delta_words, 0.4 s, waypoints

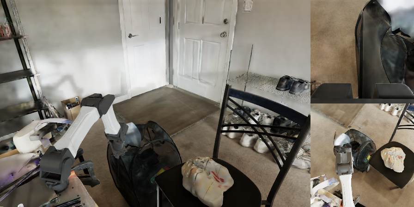R -242 810 937, -26 82 51, 88 -2 47, 5. Camera 564, -2 44 90, 100 4 0

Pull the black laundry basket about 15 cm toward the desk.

R left 58 up 16 near 48 tipnear 1 tipleft 1 close 5
